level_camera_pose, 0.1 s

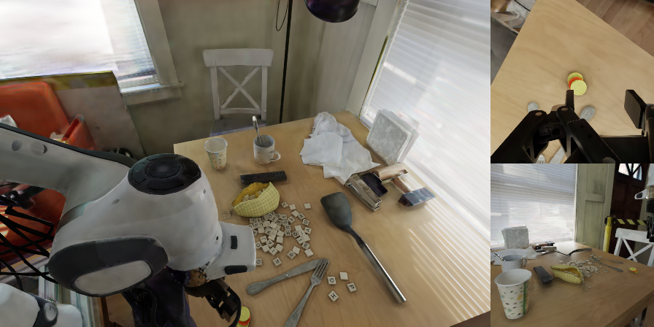R -76 520 140, 4 100 -9, -76 9 65, 55. Camera 705, -2 71 71, 100 3 0
R481630285504600491424509565055

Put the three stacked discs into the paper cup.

R490650287501600498411502546055
